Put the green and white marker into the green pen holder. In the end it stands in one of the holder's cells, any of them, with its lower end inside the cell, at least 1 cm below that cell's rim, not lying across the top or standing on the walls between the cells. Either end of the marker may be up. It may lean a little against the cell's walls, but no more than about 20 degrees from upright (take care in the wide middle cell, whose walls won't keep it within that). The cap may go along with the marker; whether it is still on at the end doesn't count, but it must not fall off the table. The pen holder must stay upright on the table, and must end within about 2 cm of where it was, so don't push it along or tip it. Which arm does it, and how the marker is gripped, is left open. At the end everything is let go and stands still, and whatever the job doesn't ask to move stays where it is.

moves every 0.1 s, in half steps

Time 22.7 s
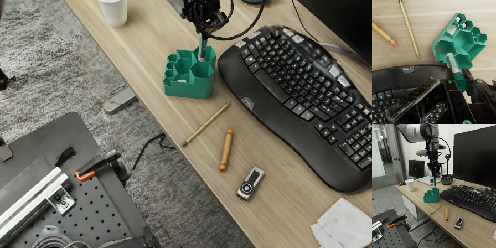C559 R509672410500600500448500585018e435561326

R496498498
R496498498
R496498498
R496498498
R496498498
R496498498
R496498498
R496498498
R498506494
R501514488
R503540486
R507564485
R511590491
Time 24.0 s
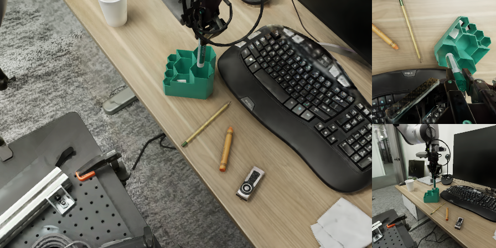C559 R509676408499600499449500586018e436562327

R512608499
R510608505
R509602509
R507584512
R507570512506498500490
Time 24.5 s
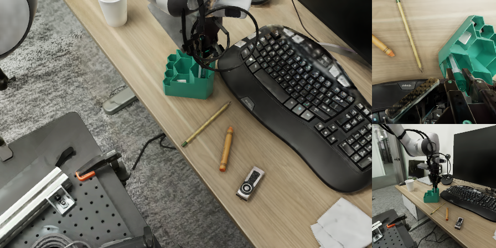C559 R509692407500600497449502586018e439568331

R503550510506498500490
R501536510506498500490
R501522510506498500490
R503514510506498502490
R503510510506498502490
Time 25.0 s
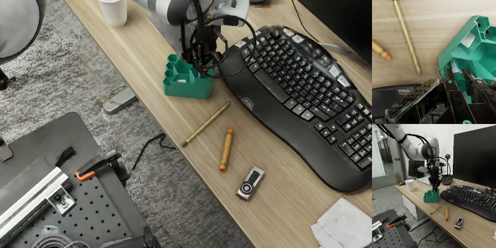C559 R509698407500600497448502586018e440570333

R503510510506498502490
R503510510506498502490
R503510510506498502490
R503508508506498500490
R502508506
R500504504
hold
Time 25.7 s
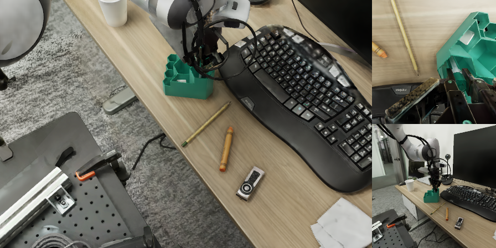C559 R510699408500600500448500585018e441571333

hold
hold
hold
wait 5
R500498498500500500525
R500498498500500500525
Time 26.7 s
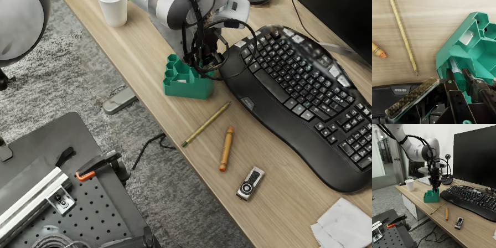C559 R509699408500600500448500585018e441571333

R500498498500500500525
R500498498500500500517
R500498498500500500507
hold
hold
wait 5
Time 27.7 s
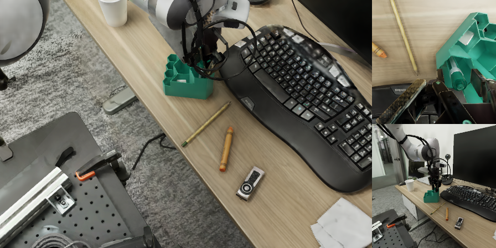C559 R509699408500600500448500585043e441570333

R500488500500500500511
R500478500500500500511
R500448500500500500520
R498422498498500502511
R496402494498500502521
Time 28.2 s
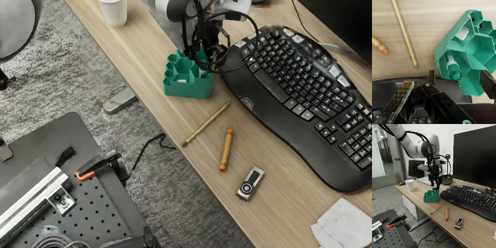C559 R510692409501600502448499585065e440568331

R495392490496500502512
R495410490496500502522
R497432488494500500513
R497466488494500500511
R499490490494500500500
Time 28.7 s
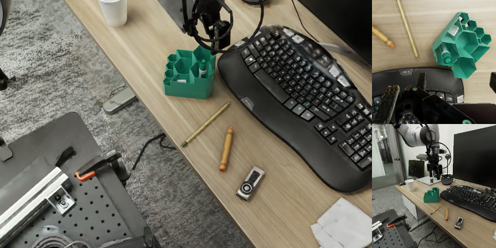C559 R509677409500600503448497585088e436562326

R501502490494500500500
R501506490494500500500
R501504492494500500500
R501502492494500500500
R504502494
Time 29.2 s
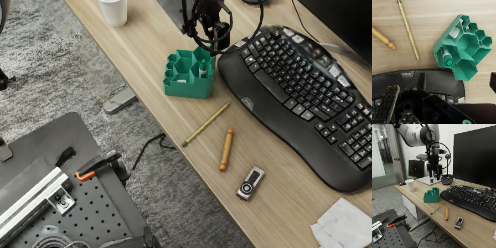C559 R509678408499600502448498585088e436561326

R504500498
R506500502
R506500504
R504500506
R504500506
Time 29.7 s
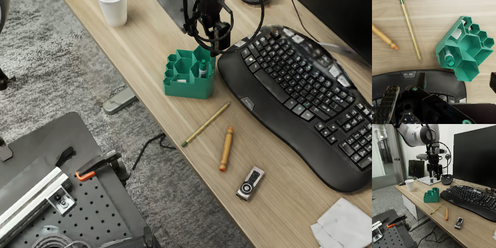C559 R509677407499600500447499585088e436561326

R502502504
R504504504
R502506502
R502506502
hold
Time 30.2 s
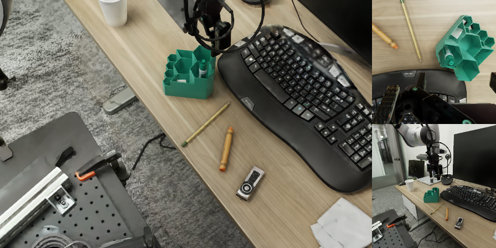C559 R509678408499600500447500585088e436562327

hold
hold
hold
hold
hold
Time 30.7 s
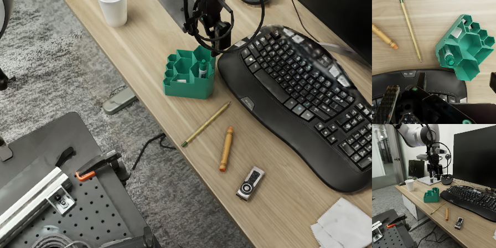C559 R510678408499600500448500585088e437562327

hold
hold
hold
hold
hold
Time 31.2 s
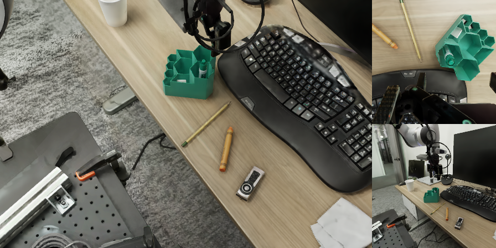C559 R510678408499600500448500585088e436562327

hold
hold
hold
hold
hold
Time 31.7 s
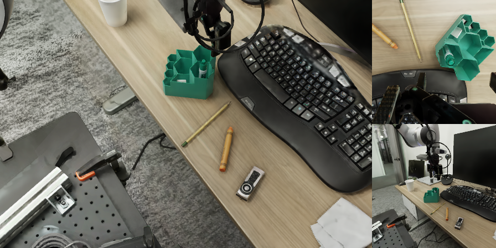C559 R510678408499600500448500585088e436562327

done
